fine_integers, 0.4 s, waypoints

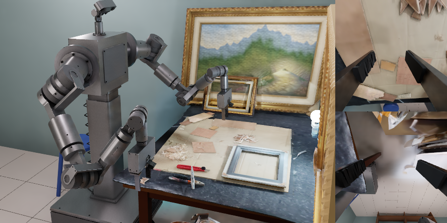R 417 -535 125, 1 0 -100, -1 -100 0, 96. L 573 385 97, 8 0 -100, -10 -100 -1, 54. Camera 935 -1679 884, -32 88 -34, 94 34 0
41707,-53506,12498,-31378,153,-207,9600,57264,38493,9738,-31304,1541,-1271,5367

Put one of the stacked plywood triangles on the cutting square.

41709,-53506,12498,-31378,153,-208,9600,68671,27223,5813,-30520,-5710,-2293,4323
